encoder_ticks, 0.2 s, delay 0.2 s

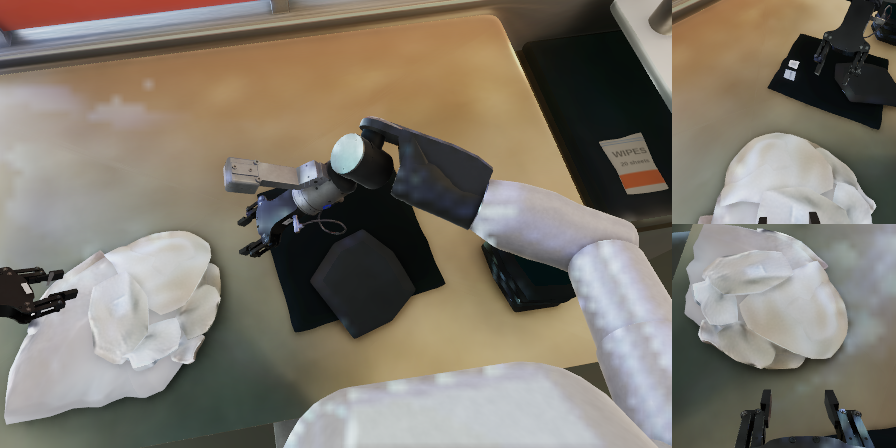R joints 61 18 -74 -78 40 36 41, 417 161 151, -5 75 -66, 100 -2 -9, 49. L joints -32 98 54 -82 -59 -1 -68, 362 443 202, 33 -62 -71, -84 -54 8, 38. Camera 116 58 840, 39 -7 -92, -17 -98 0
2738,2256,1211,1159,2508,2452,2517,49,1689,3167,2661,1118,1372,2040,1273,38

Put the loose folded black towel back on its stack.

2778,2321,1164,1178,2452,2385,2636,49,1665,3109,2626,1102,1397,2005,1246,39
